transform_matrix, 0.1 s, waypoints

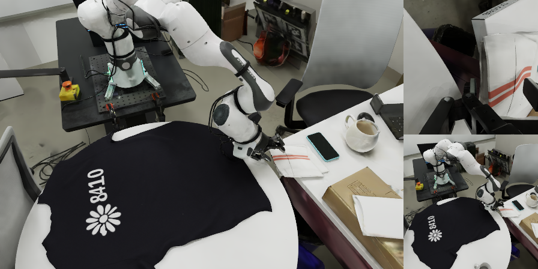R 612 454 -3, 14 65 -74, 13 73 67, 61. Camera 1165 -41 883, -63 22 -74, 34 94 -1
matrix: -0.982 0.133 0.136 0.612 0.190 0.732 0.654 0.454 -0.013 0.668 -0.744 -0.003; gripper: 0.061

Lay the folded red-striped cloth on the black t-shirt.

matrix: -0.983 0.135 0.121 0.615 0.181 0.734 0.655 0.467 0.000 0.666 -0.746 -0.015
